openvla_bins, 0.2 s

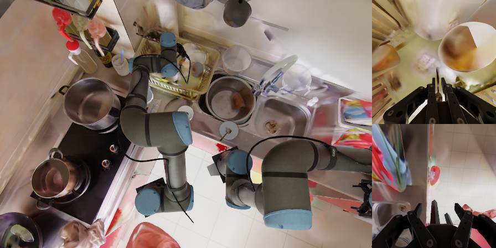R 738 323 894, -4 27 96, -31 91 -27, 88. L -96 -318 1226, -2 22 98, 64 75 -15, 20. Camera 1171, 0 -26 -97

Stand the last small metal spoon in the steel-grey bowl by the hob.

128 128 128 128 128 128 255 128 129 136 128 128 127 58
